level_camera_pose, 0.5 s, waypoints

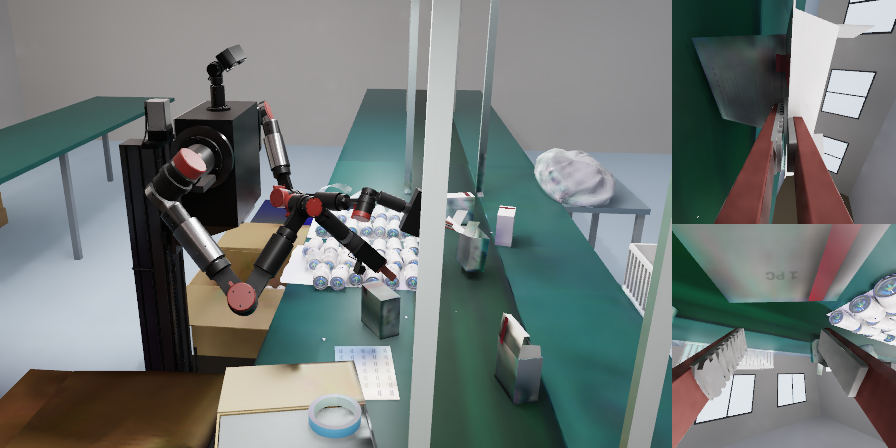R 130 703 1562, 64 71 29, -41 0 91, 59. L 372 708 1917, 92 39 4, 39 -92 6, 3. Camera 871, 0 34 94, 100 0 0
R533676640564571529459500591059 L593677729592539504539408506003

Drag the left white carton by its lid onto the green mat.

R532676640564571529459500591059 L587672734584553493554416508001
